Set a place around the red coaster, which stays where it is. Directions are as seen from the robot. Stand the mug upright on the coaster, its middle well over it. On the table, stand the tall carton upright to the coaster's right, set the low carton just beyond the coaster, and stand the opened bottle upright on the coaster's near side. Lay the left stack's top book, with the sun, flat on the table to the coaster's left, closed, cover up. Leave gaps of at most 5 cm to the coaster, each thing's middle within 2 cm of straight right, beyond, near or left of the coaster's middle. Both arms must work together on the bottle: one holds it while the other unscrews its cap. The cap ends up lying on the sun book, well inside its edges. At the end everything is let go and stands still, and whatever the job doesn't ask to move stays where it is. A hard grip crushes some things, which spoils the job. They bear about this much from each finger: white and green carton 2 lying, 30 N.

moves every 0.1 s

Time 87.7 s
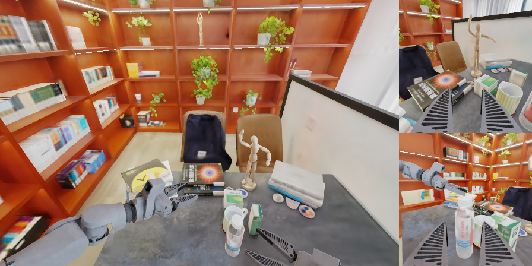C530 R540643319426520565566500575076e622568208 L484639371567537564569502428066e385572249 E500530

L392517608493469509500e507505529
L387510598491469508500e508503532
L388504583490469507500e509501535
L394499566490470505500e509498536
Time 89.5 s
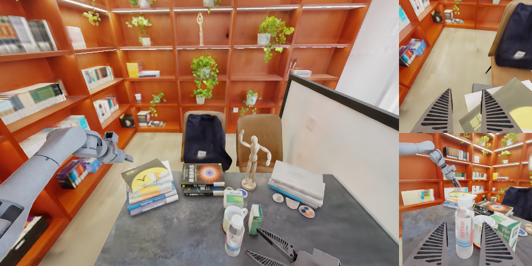C530 R540643319426520565566500575076e622568208 L398642419495577564600500508064e394566284 E500530

L501500500500500500491
L500500500500500500483
L500500500500500500483
L500500500500500500483
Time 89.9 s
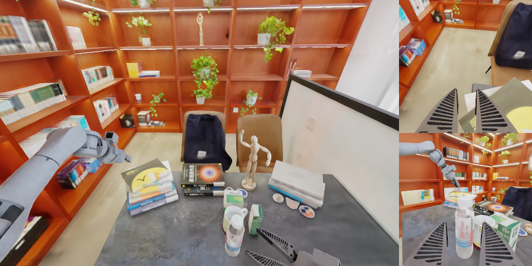C530 R540643319426520565566500575076e622568208 L398642419495577564600500508038e394566284 E500530

L500500500500500500483
L500500500500500500483
L500500500500500500483
L500500500500500500487
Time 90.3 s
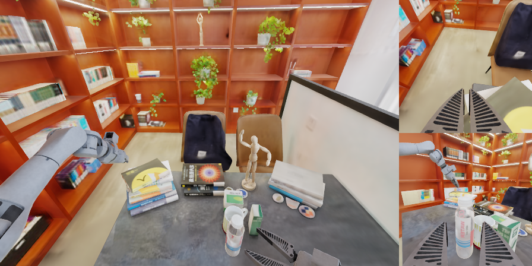C530 R540643319426520565566500575076e622568208 L398642419495577564600500508007e394566284 E500530

L500500500500500500491
hold
hold
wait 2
L500503501
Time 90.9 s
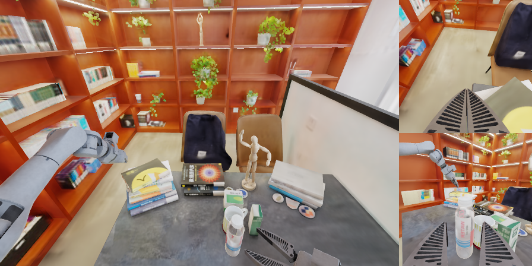C530 R540643319426520565566500575076e622568208 L398642419495577564600500508000e395566284 E500530

L500507502
L499509503
L499508503
L500511502
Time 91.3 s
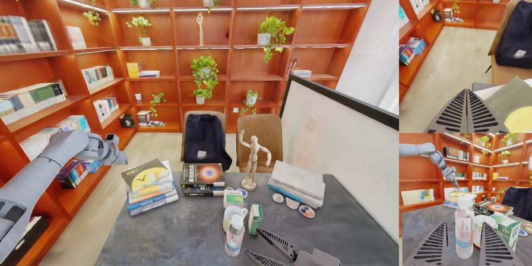C530 R540643319426520565566500575076e622568208 L398646419495577564600500508000e395566284 E500530

L501514501
L501516499
L500516499e499501498
L500515499
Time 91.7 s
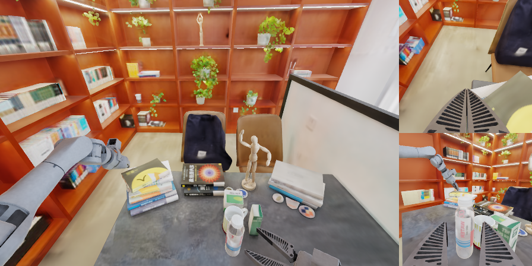C530 R540643319426520565566500575076e622568208 L399651419495577564600500508000e396567284 E500530

L499508499
L501505498
L503503497
L504501496
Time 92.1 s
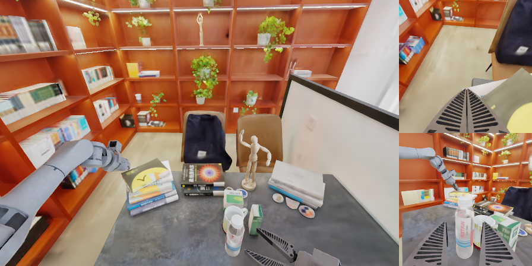C530 R540643319426520565566500575076e622568208 L399653418495577564600500508000e396568283 E500530

L505500492
L506501488
L505503488
L505504488
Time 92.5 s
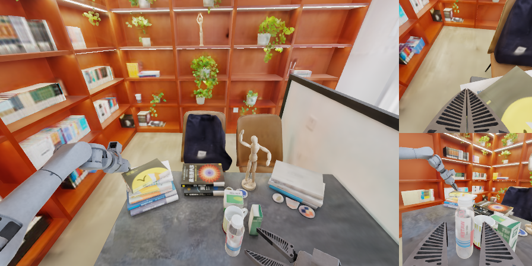C530 R540643319426520565566500575076e622568208 L401652415495576564600500508000e395570280 E500530

L506504486
L506505487
L507505486
L507505484
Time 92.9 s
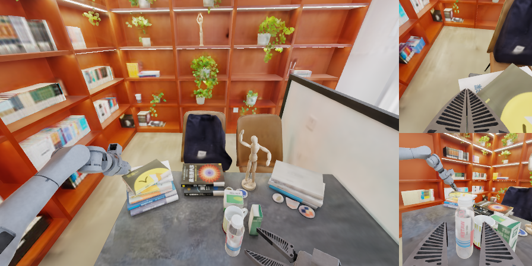C530 R540643319426520565566500575076e622568208 L403652410495576565600500509000e394572276 E500530

L507506485
L503505492
L500504497
L499502498
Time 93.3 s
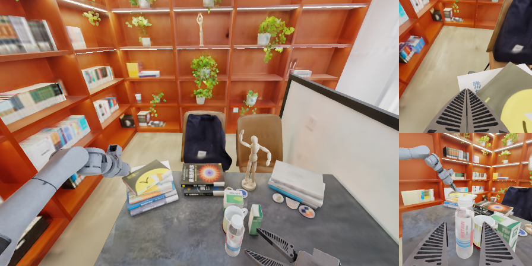C530 R540643319426520565566500575076e622568208 L404652409495576564600500508000e393573274 E500530

L498501499
L499495500
L499489500
L499484501
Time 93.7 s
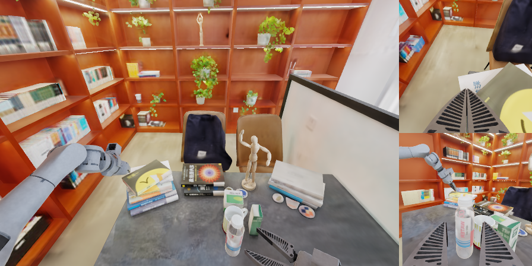C530 R540643319426520565566500575076e622568208 L403650408495577564600500508000e392572274 E500530

L498484502
L499486502e494489500
L498486502501501500540e493488500
L495483503501501501540
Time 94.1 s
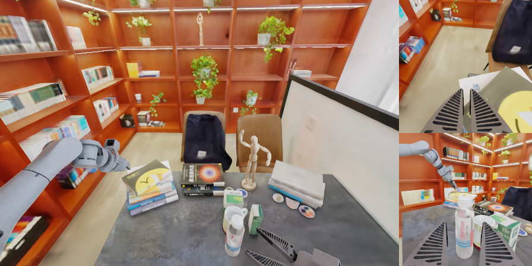C530 R540643319426520565566500575076e622568208 L403645408496577564600500507014e391569275 E500530

L498489502501500500526
L499496501501500500505
hold
hold
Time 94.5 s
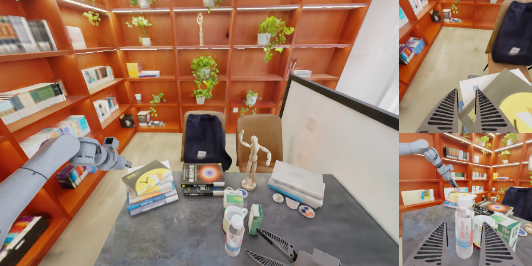C530 R540643319426520565566500575076e622568208 L403642408496577564600500507039e390568275 E500530

hold
L500499502
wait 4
L500500500499500500491
L500500500500500500491
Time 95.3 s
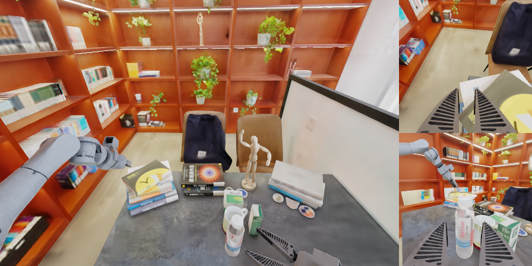C530 R540643319426520565566500575076e622568208 L403642409496576564600500507032e390568275 E500530

L500501499500500500483
L500501499500500500483
L499499500500500500485
L499499500500500500490
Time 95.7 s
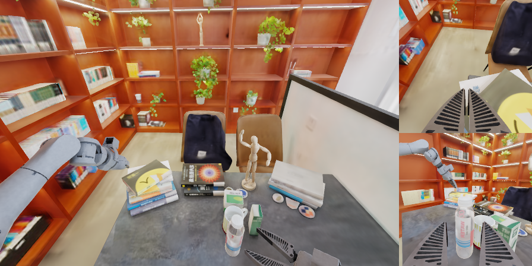C530 R540643319426520565566500575076e622568208 L403642409496576564600500507003e390568275 E500530

L500499500500500500494
hold
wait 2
L498504504
L495508507
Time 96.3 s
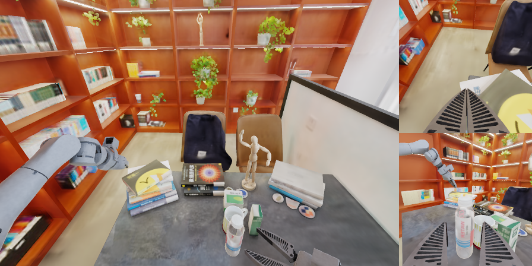C530 R540643319426520565566500575076e622568208 L402643410496577564600500507000e391568275 E500530

L494510509
L495510508
L497512506
L498511504
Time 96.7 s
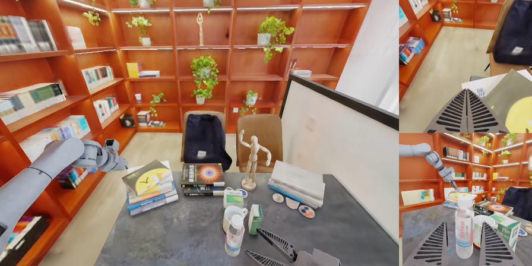C530 R540643319426520565566500575076e622568208 L400648412496577564600500507000e392567277 E500530

L500512502
L501514500
L502514499
L502511497
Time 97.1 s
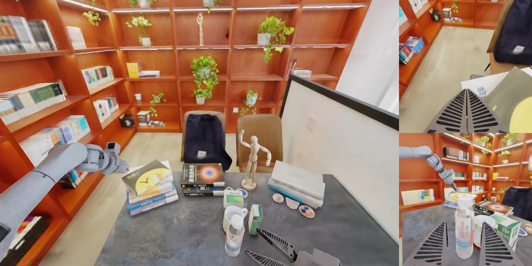C530 R540643319426520565566500575076e622568208 L401652412496576564600500507000e392568277 E500530

L503507497
L504505496
L505502496
L506501493
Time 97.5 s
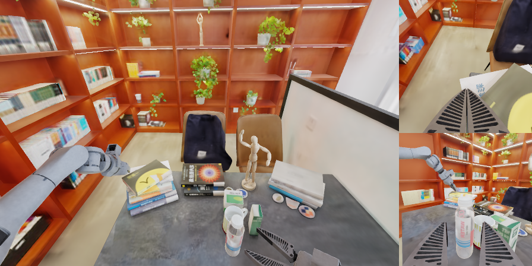C530 R540643319426520565566500575076e622568208 L402653411496576564600500507000e392570276 E500530

L506502490
L505503487
L505503487
L504504490
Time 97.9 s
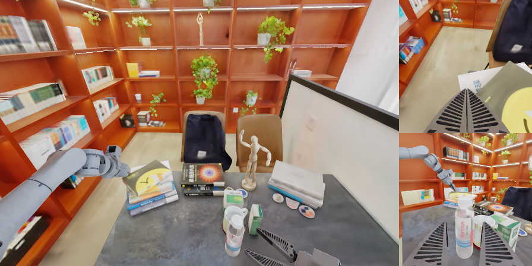C530 R540643319426520565566500575076e622568208 L404652408495576565600500507000e391571273 E500530

L504505490
L504505489
L504506489
L502505493
